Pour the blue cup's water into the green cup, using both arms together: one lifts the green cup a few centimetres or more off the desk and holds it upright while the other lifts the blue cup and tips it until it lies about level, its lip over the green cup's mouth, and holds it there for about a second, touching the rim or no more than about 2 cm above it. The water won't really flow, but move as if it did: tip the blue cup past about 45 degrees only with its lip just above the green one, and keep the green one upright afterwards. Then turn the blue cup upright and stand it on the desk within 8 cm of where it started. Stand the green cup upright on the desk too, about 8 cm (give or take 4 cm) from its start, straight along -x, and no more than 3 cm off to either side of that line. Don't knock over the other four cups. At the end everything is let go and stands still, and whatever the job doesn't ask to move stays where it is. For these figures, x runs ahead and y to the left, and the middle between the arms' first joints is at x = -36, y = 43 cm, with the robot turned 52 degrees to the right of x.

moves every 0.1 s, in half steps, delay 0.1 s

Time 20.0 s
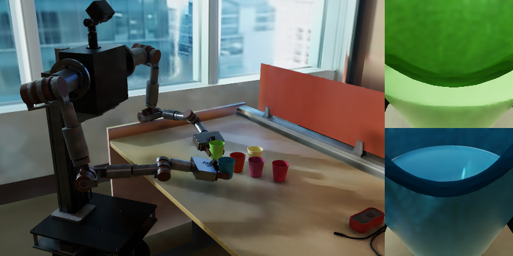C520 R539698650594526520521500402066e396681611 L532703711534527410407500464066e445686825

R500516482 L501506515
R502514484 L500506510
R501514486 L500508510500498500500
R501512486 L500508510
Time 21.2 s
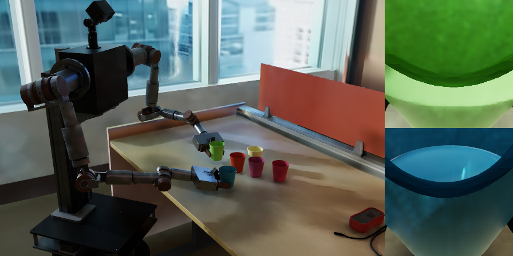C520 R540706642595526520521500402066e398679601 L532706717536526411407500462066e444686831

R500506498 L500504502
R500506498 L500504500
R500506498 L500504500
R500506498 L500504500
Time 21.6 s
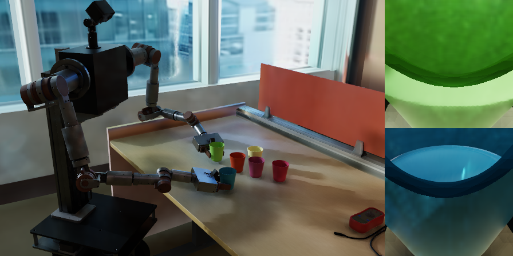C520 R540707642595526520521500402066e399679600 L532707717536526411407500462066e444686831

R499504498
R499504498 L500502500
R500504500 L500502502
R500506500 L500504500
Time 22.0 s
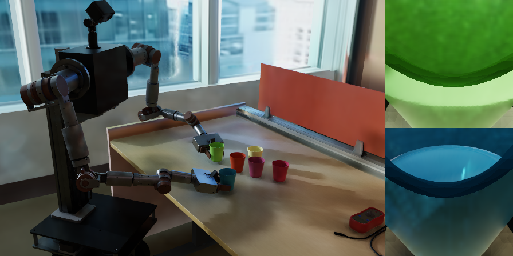C520 R540708641595526520521500402066e399679599 L532708717536526411407500462066e444686831

R500504500
R500504500 L500504500
R500504498 L500504502
R500506498
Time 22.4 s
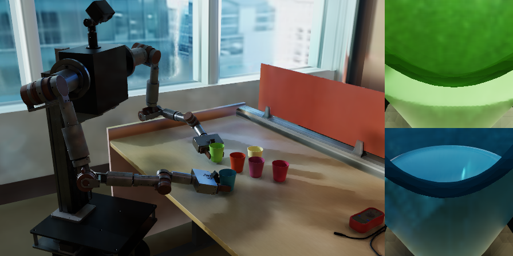C520 R540709641595526520521500402066e399679599 L532709717536526411407500463066e445685832

R500506500 L500504500
R500504500 L500504500
R500504500 L500504500
hold
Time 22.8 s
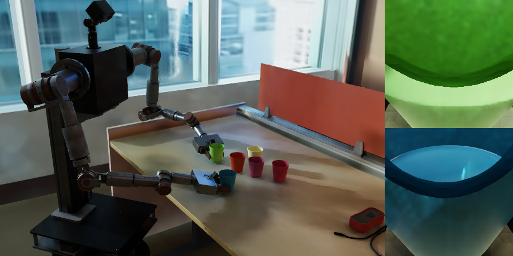C520 R540710641595525520521500402066e400678598 L532709718536526411407500463066e445685832

hold
hold
hold
R500500500500502500514 L500500502500498500514
R500500498500502500506 L500500502500498500506
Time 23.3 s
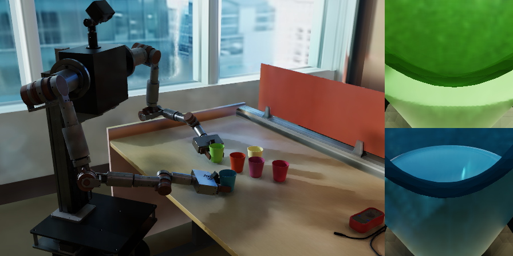C520 R540710641595525520520500402068e400678598 L532709718536526411407500462068e445685832

hold
hold
hold
hold
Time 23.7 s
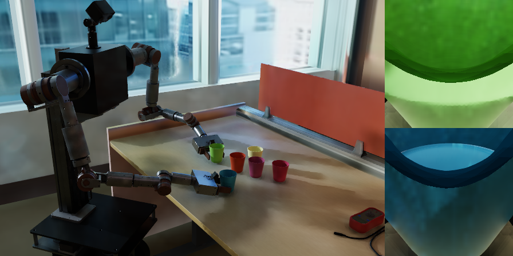C520 R540710641595526520520500402071e399679599 L532710717537527411407500462072e444685832

R490498498 L496498509
R479498495 L491498519
R475498494 L491496522
R479494495 L491494520
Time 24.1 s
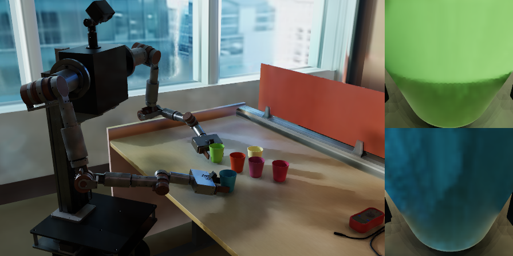C520 R538709641595525520520501402071e396680599 L531709720537527411408500462072e443685834

R486496497 L495496513
R486494497 L495494511
R482490496 L494488517
R482486496 L493486519
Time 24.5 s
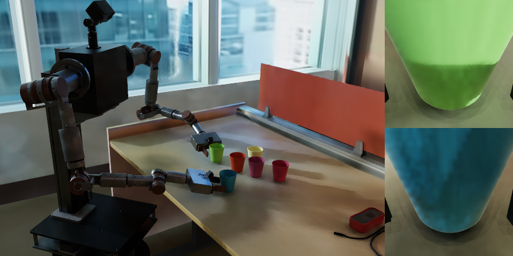C520 R534708640595525520520501402071e392681599 L529708723537526411408500462072e441685837

R482484496 L494484517
R482482496 L494484515
R484484496 L494482515
R484482496 L494482515
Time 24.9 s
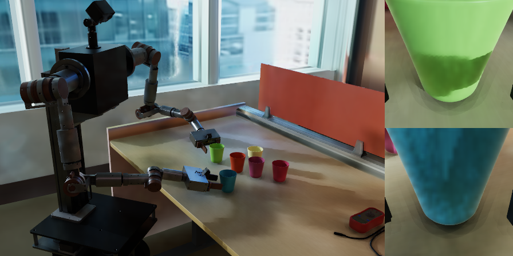C520 R530704639595525520520501402071e388683600 L528704727537526411408500462072e439684839

R484480496 L494482515
R492488498 L496490507
hold
hold
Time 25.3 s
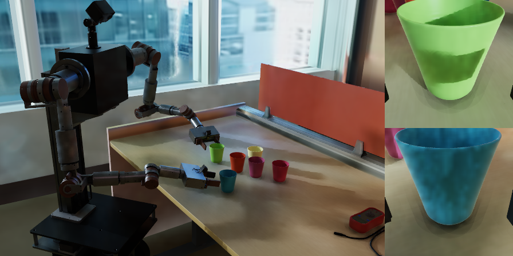C520 R528701638595525520520500402071e385684600 L527701729537526411408500462072e438683841

hold
hold
hold
hold
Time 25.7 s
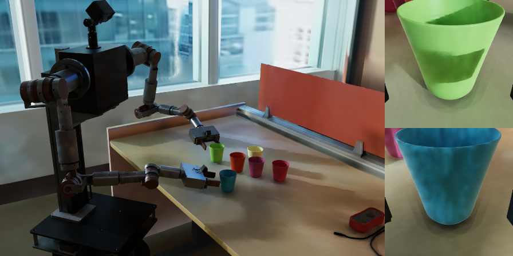C520 R528701638595525520520500402071e385684601 L527701729537527411408500462072e437683841

hold
hold
hold
hold
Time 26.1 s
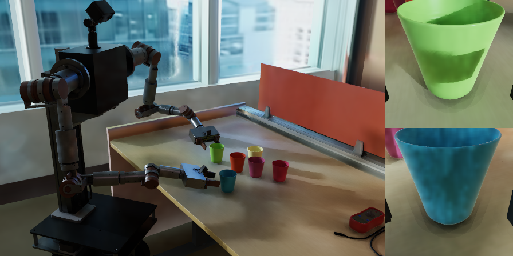C520 R528701638595525520520500402071e385684601 L527701729537527411408500462072e437683841

hold
hold
hold
hold
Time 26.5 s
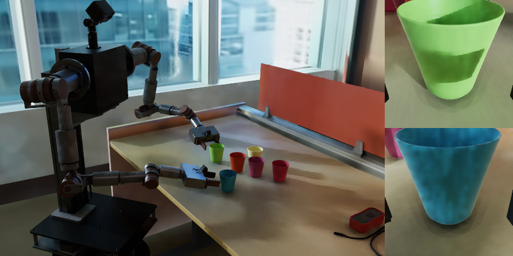C520 R528701638595525519520500402071e385684601 L527701729537527411408500462072e437683841

done
